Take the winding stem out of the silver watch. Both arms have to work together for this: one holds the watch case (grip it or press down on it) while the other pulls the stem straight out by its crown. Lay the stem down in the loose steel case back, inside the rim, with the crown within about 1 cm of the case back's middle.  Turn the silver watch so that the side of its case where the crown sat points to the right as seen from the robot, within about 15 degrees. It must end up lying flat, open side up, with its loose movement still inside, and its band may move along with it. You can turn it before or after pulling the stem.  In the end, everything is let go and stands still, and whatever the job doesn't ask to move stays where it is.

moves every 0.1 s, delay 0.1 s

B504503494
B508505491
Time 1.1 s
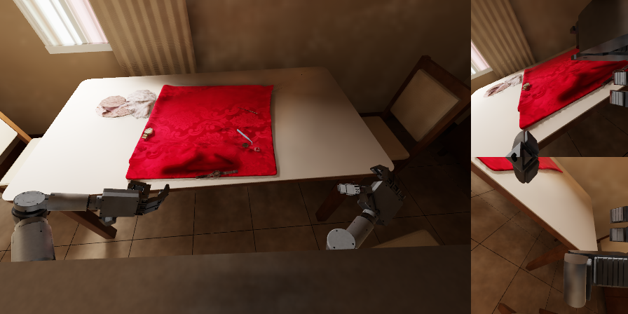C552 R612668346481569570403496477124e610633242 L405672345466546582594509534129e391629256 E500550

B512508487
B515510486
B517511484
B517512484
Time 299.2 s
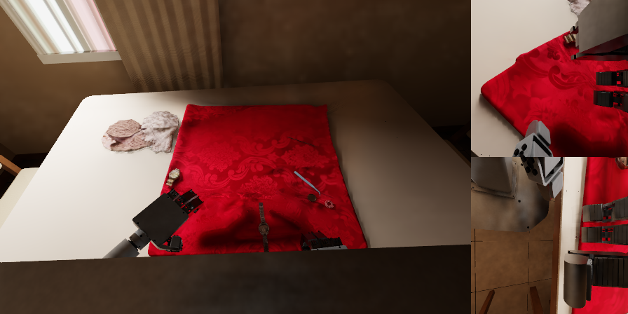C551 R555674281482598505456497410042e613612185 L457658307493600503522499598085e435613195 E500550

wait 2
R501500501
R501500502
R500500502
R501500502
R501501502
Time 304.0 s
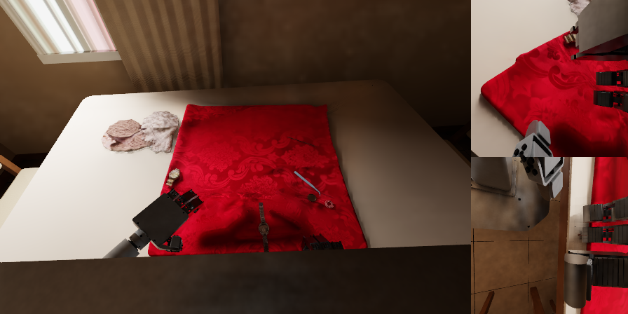C551 R556678279482598506456498410043e615613187 L457658307493600503522499598085e435613195 E500550

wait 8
R500500500500500499500
R500499499
hold
R500500498
R500500498
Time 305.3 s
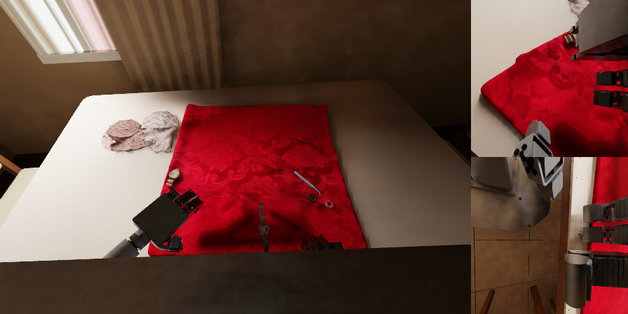C551 R556678279483598506456498410044e615613187 L457658307493600503522499598085e435613195 E500550

R500500498
R500500498
hold
hold
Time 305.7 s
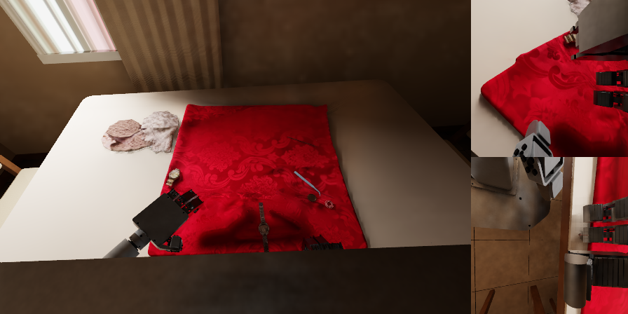C551 R556678278483598506456498410044e615613187 L457658307493600503522499598085e435613195 E500550

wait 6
R500499499
hold
hold
hold
hold
R500500502
R500500504
R500500505
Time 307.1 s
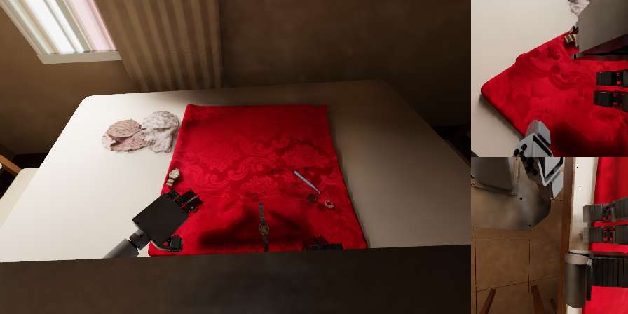C551 R556678278483598506456498410044e615613187 L457658307493600503522499598085e435613195 E500550

R500500505
R500499504
R500497503
R500494502
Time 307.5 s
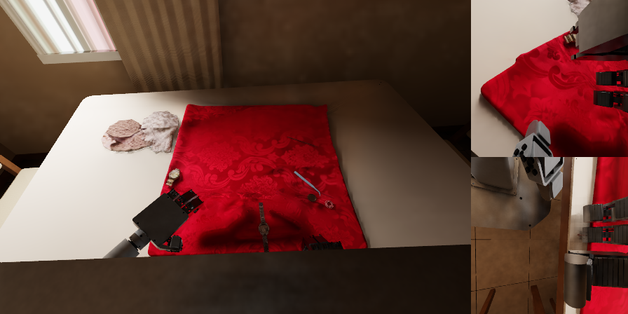C551 R556677279483598505456497410043e615613187 L457658307493600503522499598085e435613195 E500550

R500492501
R500489501
R499486500
R501487500502497500500
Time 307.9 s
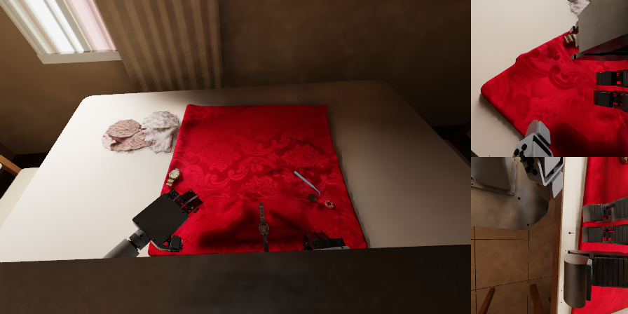C551 R557673280483598506456498410043e617612186 L457658307493600503522499598085e435613196 E500550

R504489501505494499500
R506494501508492498500
R506499501509491499500
R507500501510490498500
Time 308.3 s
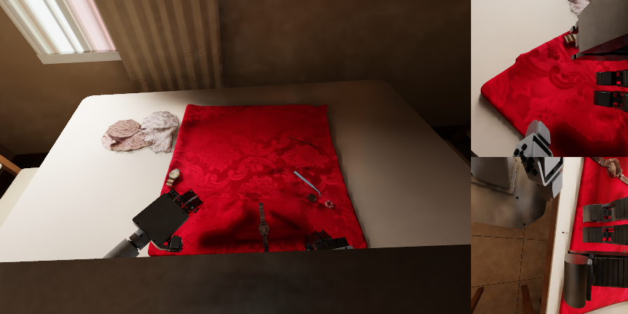C551 R558670280482598513466506406043e624611189 L457658307493600503522499598085e435613196 E500550

R507500501510490498500
R506501501509491498500
R507501502510491498500
R504500501506495499500
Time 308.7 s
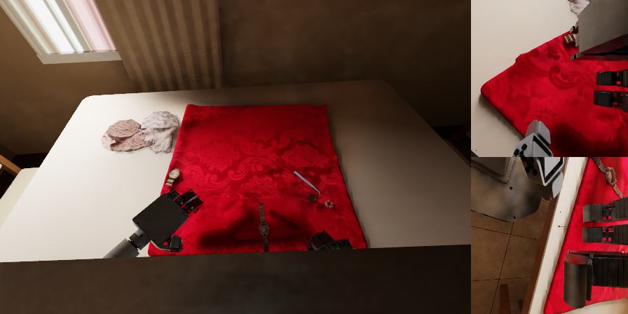C551 R561671280481595524480520404043e634613196 L457658307493600503522499598085e435613196 E500550

R503500501505495499500
R505500501507493499500
R504500501506494499500
R503500501505495499496
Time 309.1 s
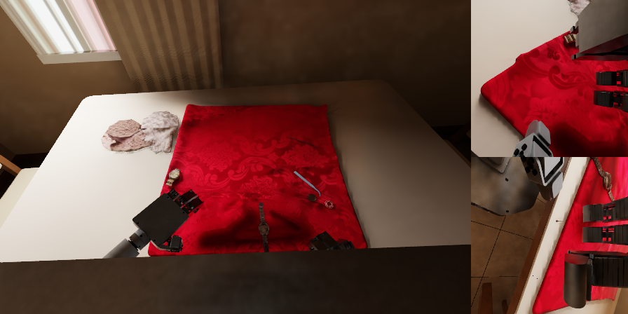C551 R562671281480593530488528405043e639613202 L457658307493600503522499598085e435613196 E500550

R504500501506494499500e505500504
R504500501506494499500e504500504
R503500500504496499500
R502500500504497499500
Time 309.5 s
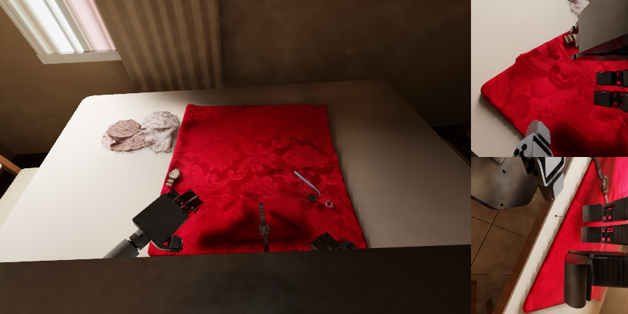C551 R564671281479591536495535407040e641614205 L457658307493600503522499598085e435613196 E500550

R502500500504496499500
R503500501504496499500
R503500501504496499500
R502500501503497500500
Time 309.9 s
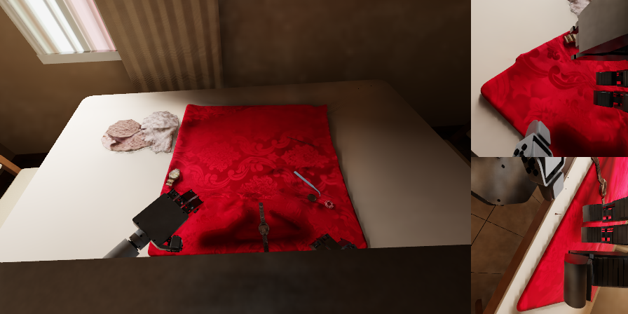C551 R565671281478589539501541409040e643614208 L457658307493600503522499598085e435613196 E500550

R502500500503497500500e500501502
R502500500504496499500
R502500501504496499500
R502500501504497500500
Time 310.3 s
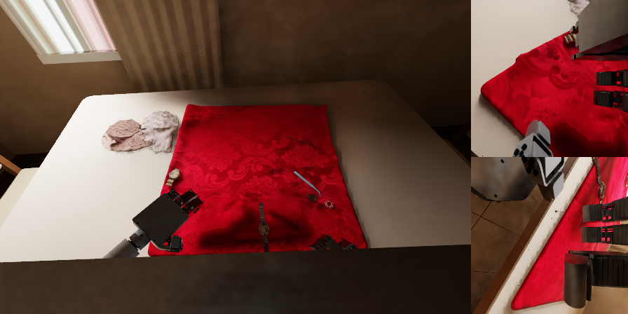C551 R566671282476587543506545411040e644614210 L457658307493600503522499598085e435613196 E500550

R503500500504497499500
R502500500504496499500
R501500501503497500500
R502500501502498500500
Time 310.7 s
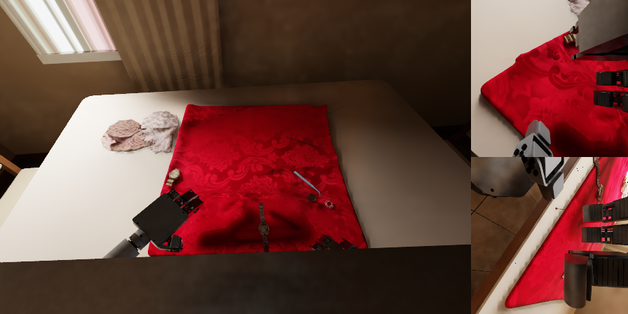C551 R567671282475585546510550414040e644615213 L457658307493600503522499598085e435613196 E500550

R502500500502498500500
hold
hold
hold
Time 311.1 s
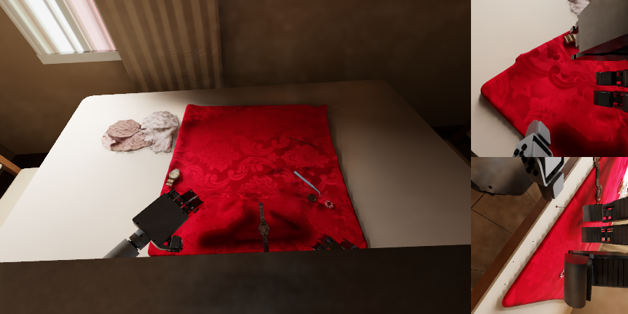C551 R567671282474584547511551415040e645615214 L457658307493600503522499598085e435613196 E500550

hold
R500501500500500500495
R500502500500500500495
R500502501
R500503501
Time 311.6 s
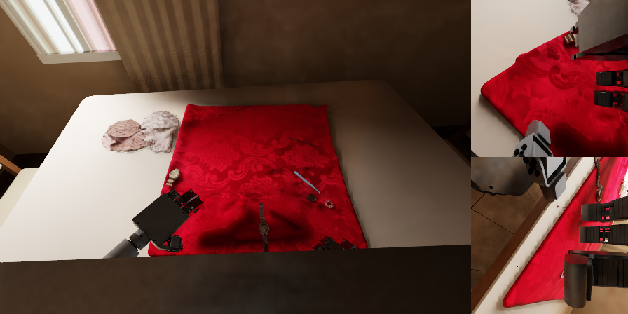C551 R568672282474584547512551415034e645616214 L457658307493600503522499598085e435613196 E500550

R500503500
R500503500
R500502501
R500502501
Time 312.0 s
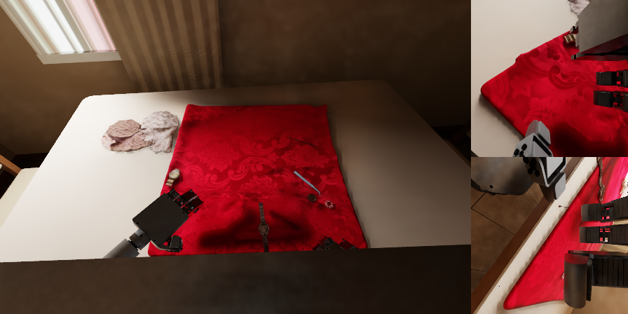C551 R568673282474584547512551415034e644616215 L457658307493600503522499598085e435613196 E500550

R500502500
R500503500
R500503501
R500503501
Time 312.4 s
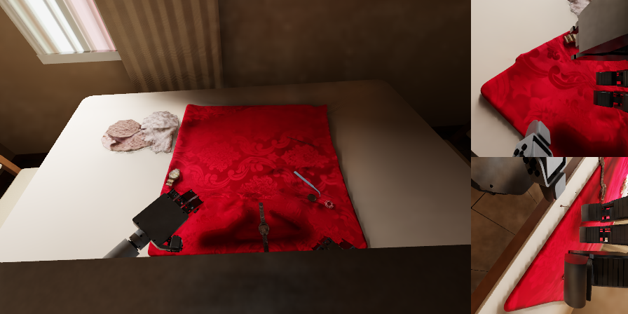C551 R568674282474584547512551415034e643617215 L457658307493600503522499598085e435613196 E500550

R500503500
hold
R500502501501500499500
R500502501
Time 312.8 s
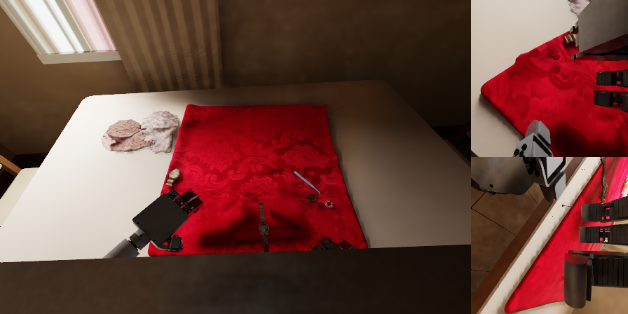C551 R568675282474584547512551415034e643617215 L457658307493600503522499598085e435613196 E500550

R500503501
R500503500
R500502500
R500503501
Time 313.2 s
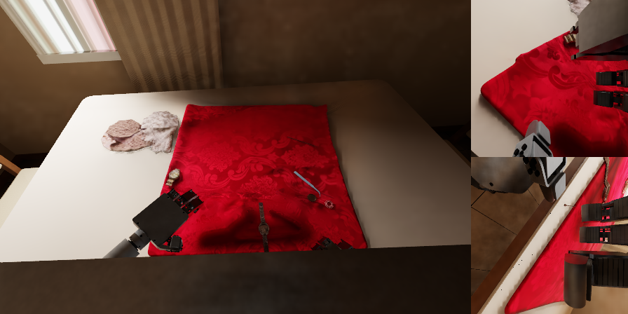C551 R568676283475584548512552415034e642618216 L457658307493600503522499598085e435613196 E500550

R500502501
R500502500
R500503500
R500503501
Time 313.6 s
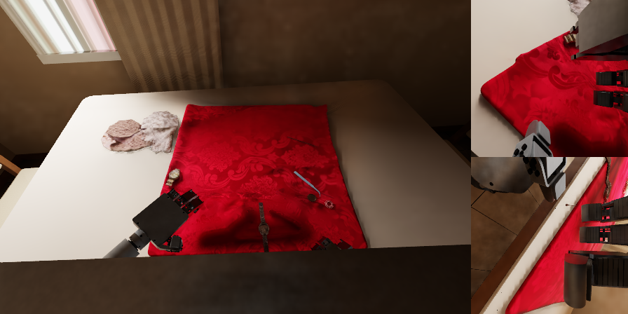C551 R568677283475584548512552415034e641618216 L457658307493600503522499598085e435613196 E500550

R500502501
R500502501
R501503501
R501502500
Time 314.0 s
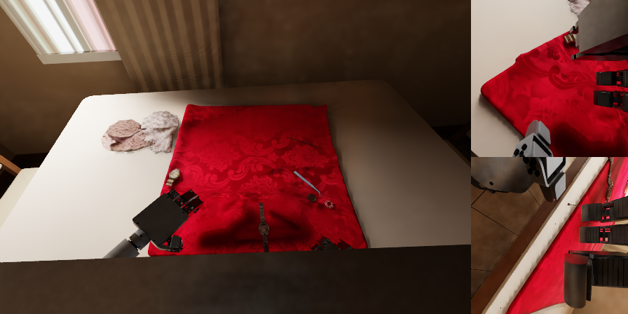C551 R568678283475584548512552415034e641619216 L457658307493600503522499598085e435613196 E500550

hold
hold
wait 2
R499501501500500500496
R498501502
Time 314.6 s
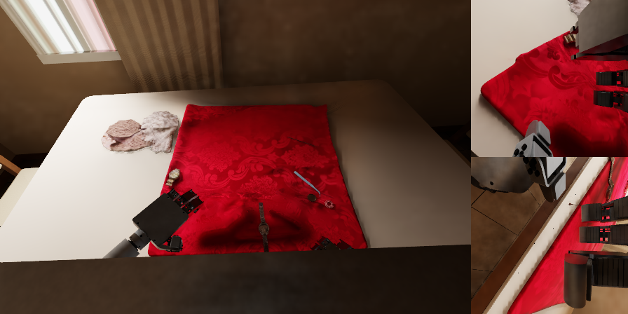C551 R568678283475584548512552415034e641619217 L457658307493600503522499598085e435613196 E500550

R498500502
R499500502
R499500502
R499501502
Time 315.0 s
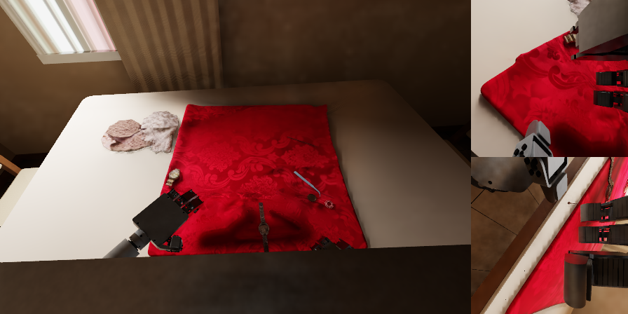C551 R568678284475584548512552416031e640619217 L457658307493600503522499598085e435613196 E500550

R499502502
R499501502
R498502501
R499502501
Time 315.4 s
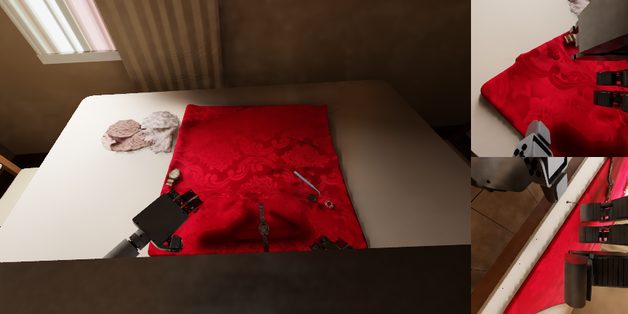C551 R567678285475584548512552416031e640620217 L457658307493600503522499598085e435613196 E500550

R500501501
R500502501
R499503501
R499502502
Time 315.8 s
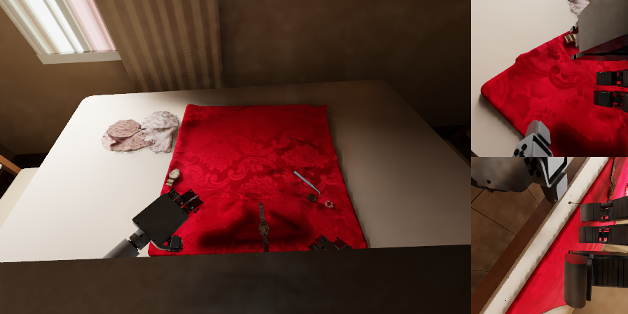C551 R567679285475584548512552415031e639620218 L457658307493600503522499598085e435613196 E500550

R500501501
hold
hold
hold
